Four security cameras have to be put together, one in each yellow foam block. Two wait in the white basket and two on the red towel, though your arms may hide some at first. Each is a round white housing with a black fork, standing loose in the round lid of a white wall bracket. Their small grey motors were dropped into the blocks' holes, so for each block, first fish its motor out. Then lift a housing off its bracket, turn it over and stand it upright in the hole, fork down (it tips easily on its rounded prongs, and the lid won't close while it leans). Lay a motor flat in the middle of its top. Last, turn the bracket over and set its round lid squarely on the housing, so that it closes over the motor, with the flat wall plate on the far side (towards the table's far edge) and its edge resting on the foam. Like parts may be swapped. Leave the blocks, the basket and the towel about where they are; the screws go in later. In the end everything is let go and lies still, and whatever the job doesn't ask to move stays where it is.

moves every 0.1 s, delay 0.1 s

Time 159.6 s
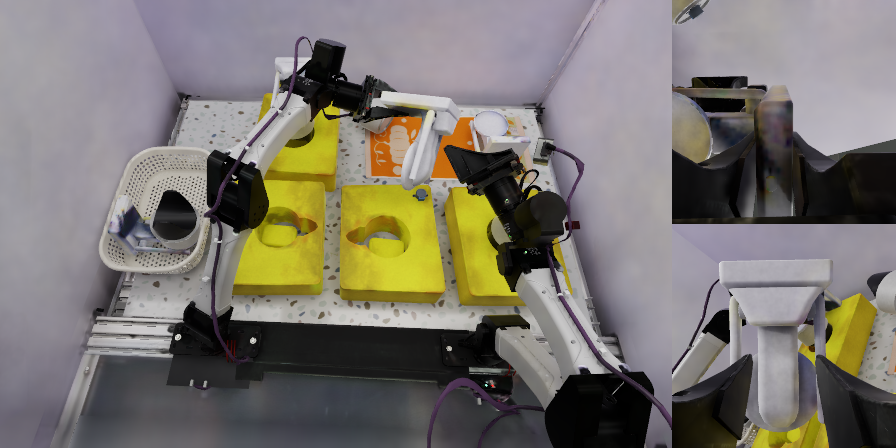C561 R555643372460479589547579540054 L538646398597522488522443579024

R485492512504504500500
R489490510505504500500
R492488509506504499500
R492487507506503499500
R494488505506502499500
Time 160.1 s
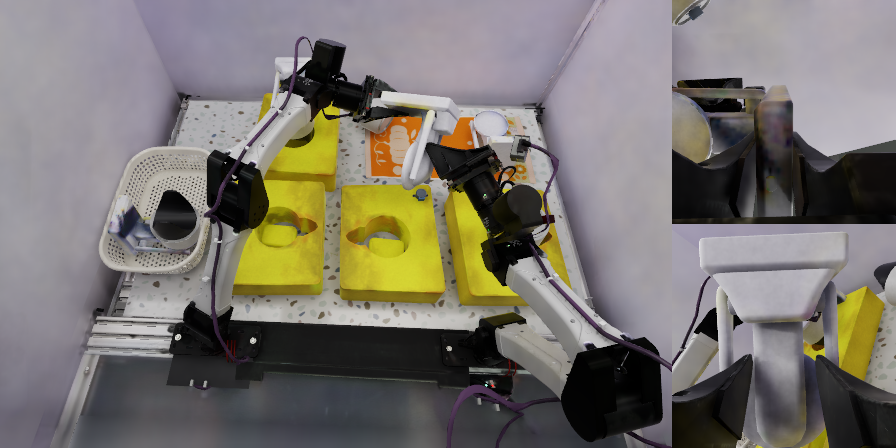C561 R548646376461480590546580538054 L538646398597522488522443579024

R495489504505502499500
R495489504505502499500
R493490504505501499500
R496492504504501499500
R500493504504501499500
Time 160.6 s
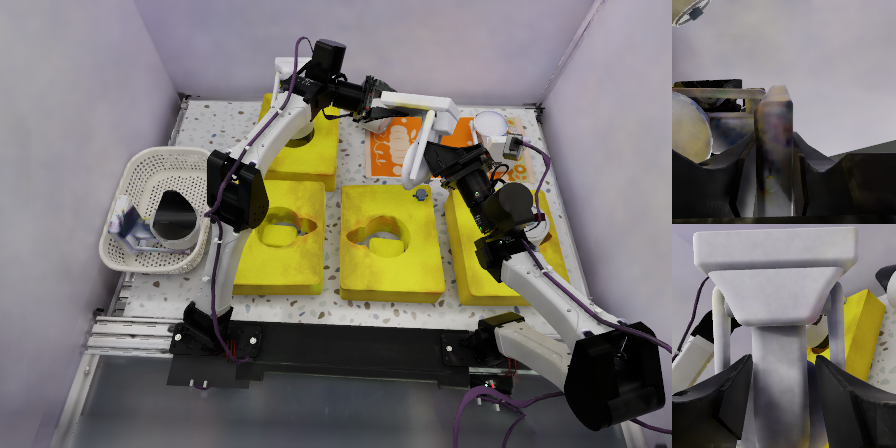C561 R546646378462479590547580538054 L539646398597522488522444579024

R501492502504501499500
R501492501504501499500
R500492501504501499500
R500493501503501499500
R501494501503501499500
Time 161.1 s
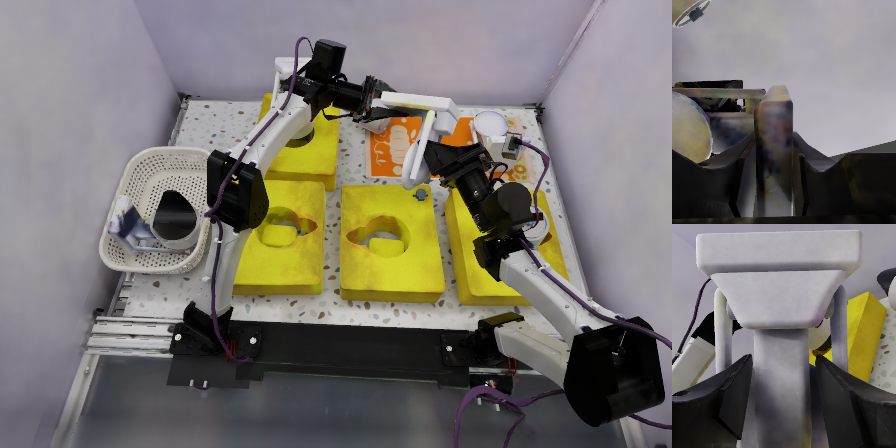C561 R546646379462478590546579539054 L539646398597522488522444580024

R501494501503500498500
R500495500
R500495500
R499496499
R498497499
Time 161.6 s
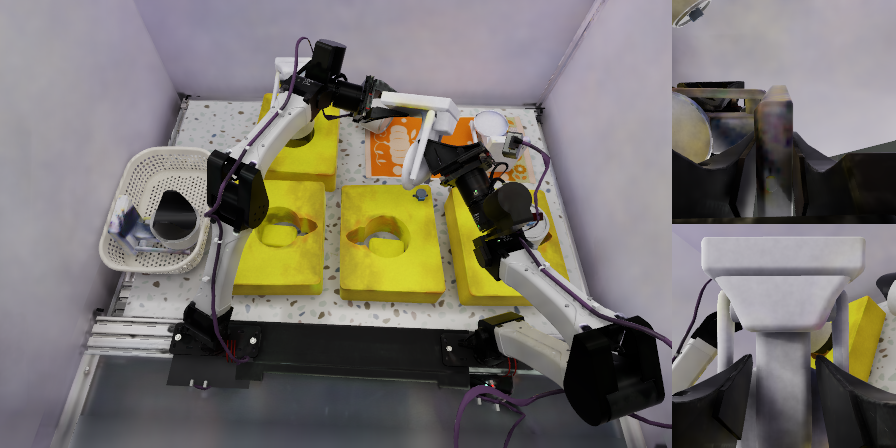C561 R546645379462477590548578540054 L539646398597522488522444580024

R499498499
hold
hold
R499499500500500501460
R499500500500500501460
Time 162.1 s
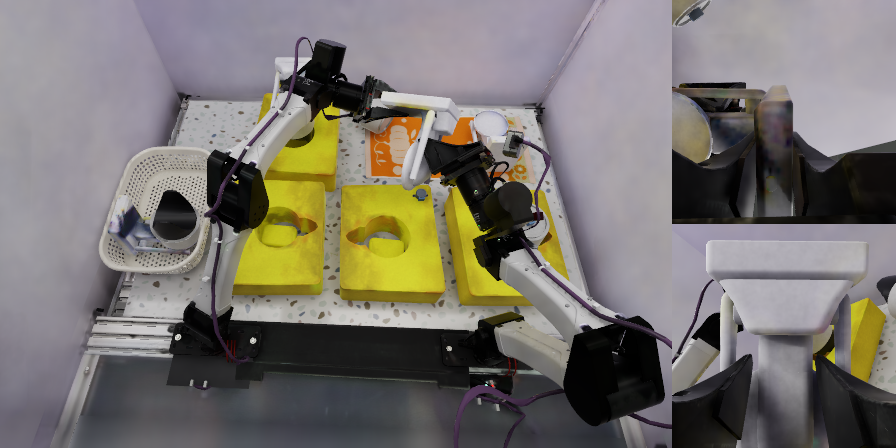C561 R546644379462476590548578541048 L539646398597522488522444580024

R499500500500500501460
R500499499500500501461
R500499500500500501461
R500499500500500501461
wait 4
L500500500500499500525
L500500500500499500525
